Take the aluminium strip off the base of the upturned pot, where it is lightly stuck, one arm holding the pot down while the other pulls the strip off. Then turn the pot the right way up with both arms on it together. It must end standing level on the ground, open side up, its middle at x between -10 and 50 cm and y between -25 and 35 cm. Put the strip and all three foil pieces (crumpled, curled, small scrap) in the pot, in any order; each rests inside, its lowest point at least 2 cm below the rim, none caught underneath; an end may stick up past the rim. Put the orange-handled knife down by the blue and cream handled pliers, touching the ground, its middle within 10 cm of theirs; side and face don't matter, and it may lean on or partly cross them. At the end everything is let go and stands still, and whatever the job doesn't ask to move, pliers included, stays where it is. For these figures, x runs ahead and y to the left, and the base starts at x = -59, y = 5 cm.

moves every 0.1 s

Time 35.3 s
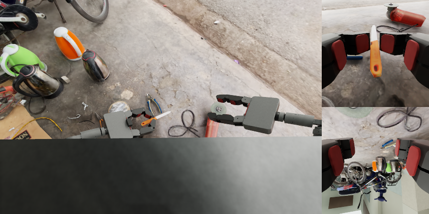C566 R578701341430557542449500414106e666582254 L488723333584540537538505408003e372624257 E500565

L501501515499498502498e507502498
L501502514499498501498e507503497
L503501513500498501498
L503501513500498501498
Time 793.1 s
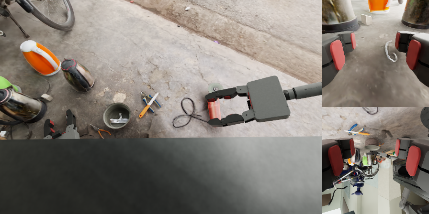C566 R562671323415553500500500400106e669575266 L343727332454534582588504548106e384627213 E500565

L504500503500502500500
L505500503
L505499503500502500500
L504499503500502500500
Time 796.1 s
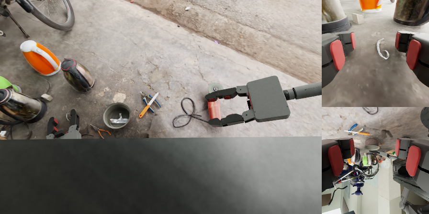C566 R562671323415553500500500400106e669575266 L348728335461534585591505540106e382627214 E500565

L500500500
hold
L500500500
L500499499
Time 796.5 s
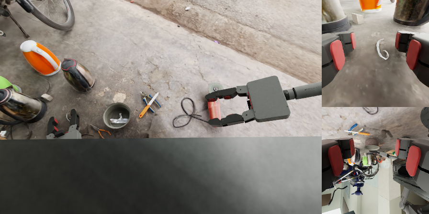C566 R562671323415553500500500400106e669575266 L348728335461534585591505540106e382627215 E500565

hold
hold
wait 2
L502500501
L503499502
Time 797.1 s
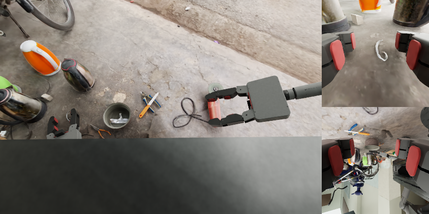C566 R562671323415553500500500400106e669575266 L349727336461534586591504540106e382627214 E500565

L502499501
L501501500
L500503500
hold
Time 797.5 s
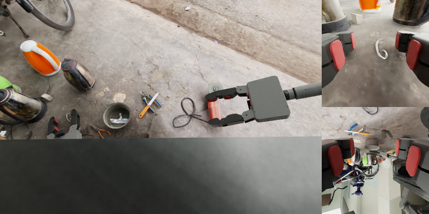C566 R562671323415553500500500400106e669575266 L349728335461534585591505540106e383627214 E500565

hold
hold
hold
L501500500500500500480
L502501500500500500480
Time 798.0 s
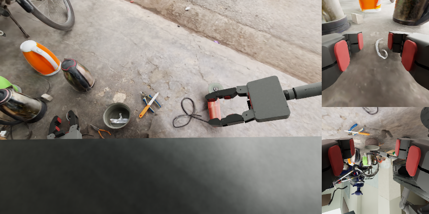C566 R562671323415553500500500400106e669575266 L349728335461534585591505540080e383627215 E500565

L501501500500500500515
hold
L501500500500500500506
hold
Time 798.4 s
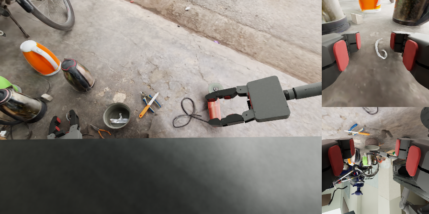C566 R562671323415553500500500400106e669575266 L349728335461534585591505540086e383627215 E500565

hold
hold
hold
hold
L500502501500500500485
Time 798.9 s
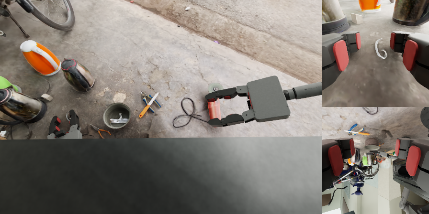C566 R562671323415553500500500400106e669575266 L349728335461534585591505540067e383627215 E500565

L500503502500500500485
L500502501500500500517
L501501501
L500500500500500500505
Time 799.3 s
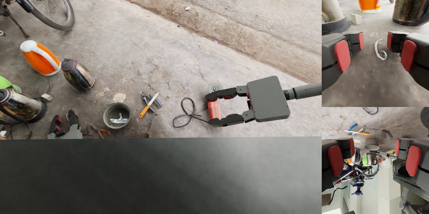C566 R562671323415553500500500400106e669575266 L349728336461533586591505540067e383628216 E500565

L501501499
L501499500500500500510
hold
L500500500500500500515
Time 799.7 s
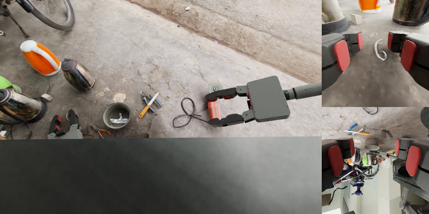C566 R562671323415553500500500400106e669575266 L349728336461533586591505540070e383628216 E500565

hold
L500500500500500500506
L500500500500500500508
hold
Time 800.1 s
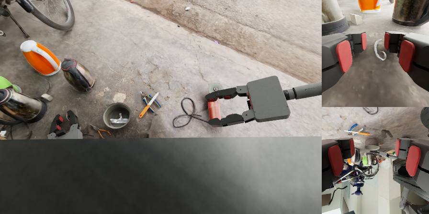C566 R562671323415553500500500400106e669575266 L349728336461533586591505540065e383628216 E500565

L500500500500500500516
hold
hold
L500500500500500500520
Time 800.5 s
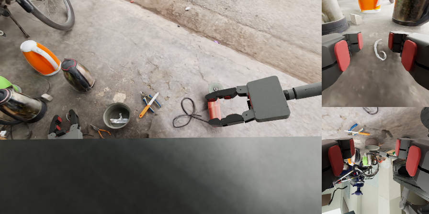C566 R562671323415553500500500400106e669575266 L349728336461533586591505540072e383628216 E500565

hold
L500499500500500500508
L500500500500500500507
hold
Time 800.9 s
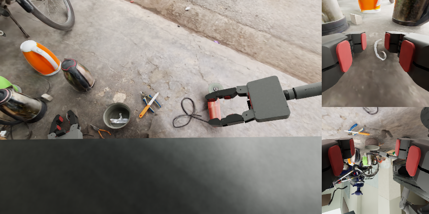C566 R562671323415553500500500400106e669575266 L349728336461533586591505540065e383628216 E500565

L500499500500500500516
hold
L500501499500500500509
hold
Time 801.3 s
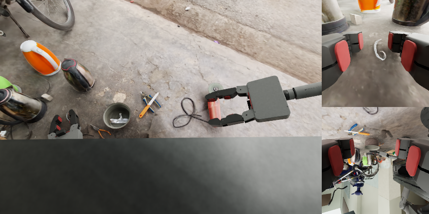C566 R562671323415553500500500400106e669575266 L349728336461533586591505540063e383628216 E500565

hold
L500500500500500500519
hold
L500500500500500500508
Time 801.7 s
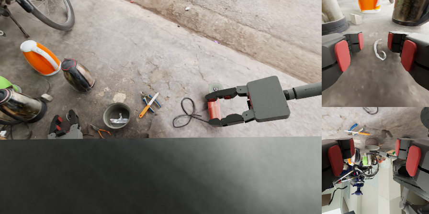C566 R562671323415553500500500400106e669575266 L350728336461533586591505540073e384628216 E500565

L500500500500500500505
hold
L500499500500500500513
hold
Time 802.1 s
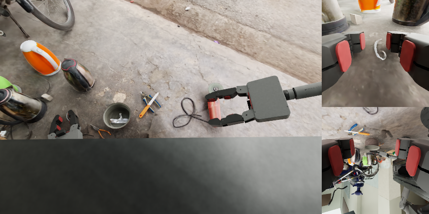C566 R562671323415553500500500400106e669575266 L350728336461533586591505540069e384628216 E500565

L499500500500500500507
hold
hold
L500500500500500500513
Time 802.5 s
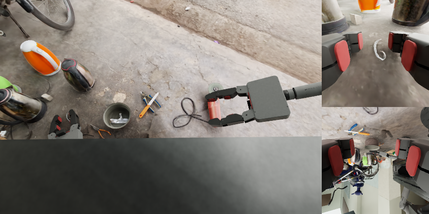C566 R562671323415553500500500400106e669575266 L350728336461533586591505540073e384628216 E500565

hold
L500500500500500500506
L500500500500500500513
hold
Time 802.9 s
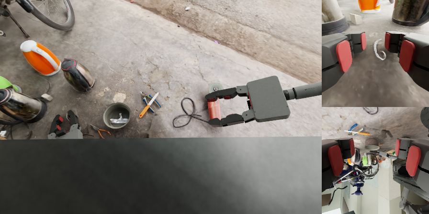C566 R562671323415553500500500400106e669575266 L350728336461533586591505540066e384628216 E500565

L500500500500500500513
hold
hold
L500500500500500500514
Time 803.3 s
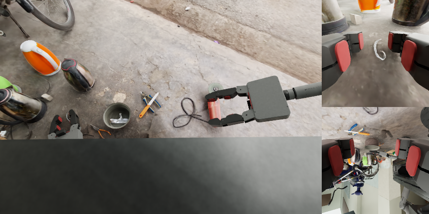C566 R562671323415553500500500400106e669575266 L350728336461533586591505540074e384628216 E500565

hold
L500499500500500500506
hold
hold
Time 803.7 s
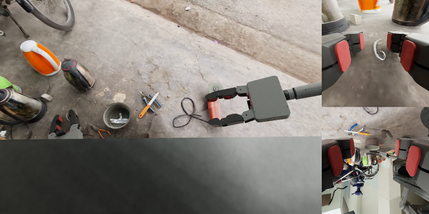C566 R562671323415553500500500400106e669575266 L350728336461533586592505540072e384628216 E500565

L500500500500500500507
hold
L500500500500500500513
hold
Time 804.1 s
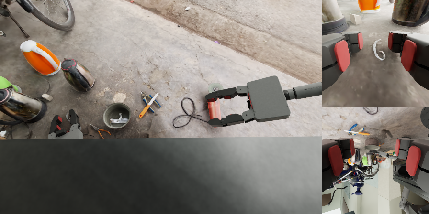C566 R562671323415553500500500400106e669575266 L350728336461533586592504540066e384628216 E500565

L500500500
L501502499500500500512
hold
hold
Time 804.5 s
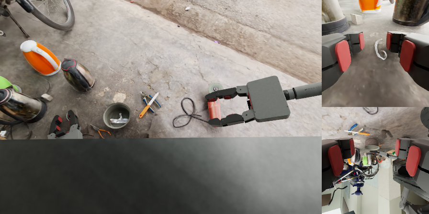C566 R562671323415553500500500400106e669575266 L349728336460533586591505540068e384628217 E500565

hold
hold
L500502499500500499493
L500502500500500499493
L501503500500500500511
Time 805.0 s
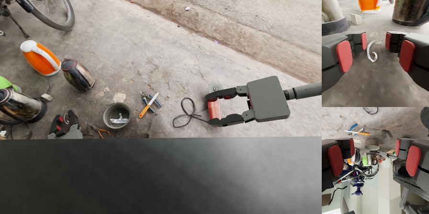C566 R562671323415553500500500400106e669575266 L350728336461533586592505540061e384628217 E500565

L500500500
hold
L502503498
L502505496499500499517
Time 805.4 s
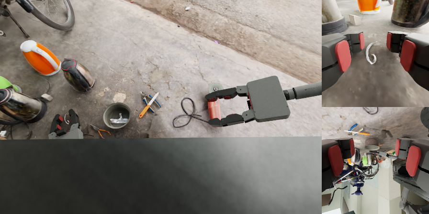C566 R562671323415553500500500400106e669575266 L350728337461533586592504540061e384628217 E500565

L501502498
L500500500500500500508
hold
hold
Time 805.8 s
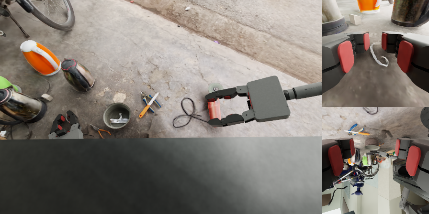C566 R562671323415553500500500400106e669575266 L350728337461533586592504540041e384628217 E500565

L500500500500500500516
hold
hold
L500500500500500500516
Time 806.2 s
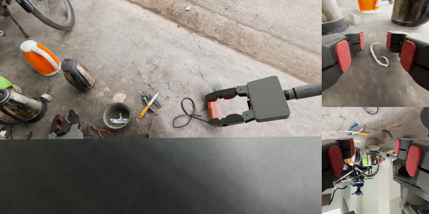C566 R562671323415553500500500400106e669575266 L350728337461533586592504540061e384628217 E500565

hold
L500500500500500500508
L500500500500500500505
hold
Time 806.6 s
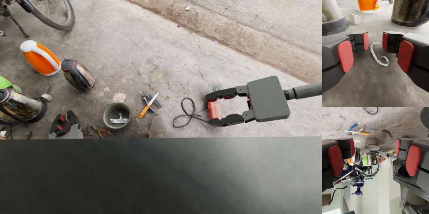C566 R562671323415553500500500400106e669575266 L350728337461533586592504540056e384628217 E500565

L500500500500500500515
hold
hold
L500500500500500500513
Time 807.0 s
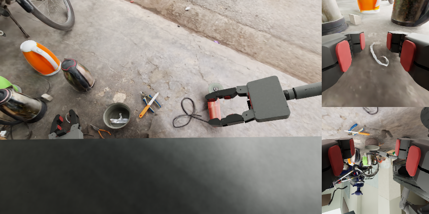C566 R562671323415553500500500400106e669575266 L350728337461533586592504540061e384628217 E500565

hold
L500500500500500500507
hold
hold
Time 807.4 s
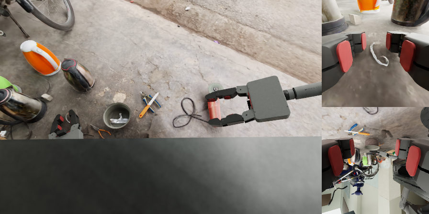C566 R562671323415553500500500400106e669575266 L350728337461533586592504540062e384628217 E500565

L500500500500500500505
hold
L500499500500500500507
hold
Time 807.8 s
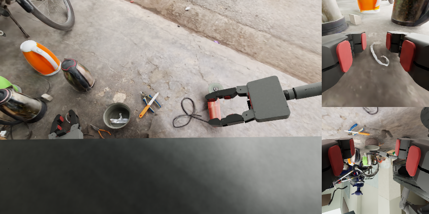C566 R562671323415553500500500400106e669575266 L350728337461533586592504540057e384628217 E500565

hold
L500500500500500500513
hold
L500500500500500500505
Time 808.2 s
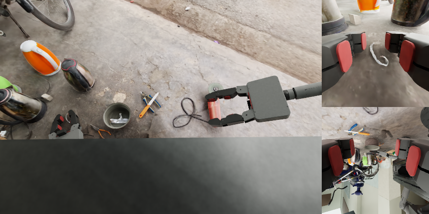C566 R562671323415553500500500400106e669575266 L350728337461533586592504540062e384628217 E500565

L500500499500500500509
hold
L500499500500500500513
hold
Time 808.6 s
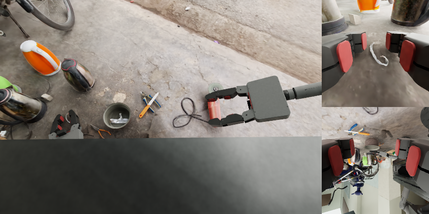C566 R562671323415553500500500400106e669575266 L351728337461533586592504540059e384628217 E500565

hold
L500500500500500500509
hold
L500500500500500500512
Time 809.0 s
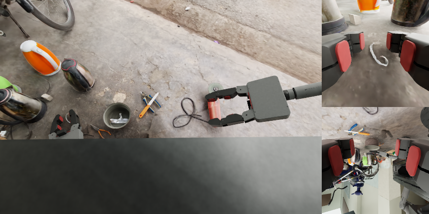C566 R562671323415553500500500400106e669575266 L351728337461533586592504540066e384628217 E500565

hold
L500496500500500500540
L500492500499500499540
L500495499499500499519
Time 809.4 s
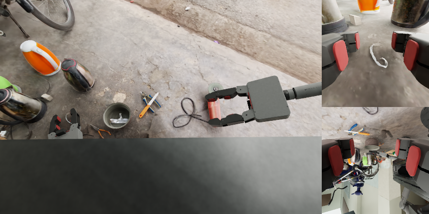C566 R562671323415553500500500400106e669575266 L350726337461534586592503540096e383627214 E500565

L499500499499500500520
L500500500500500500509
hold
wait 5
L501500494500499500500
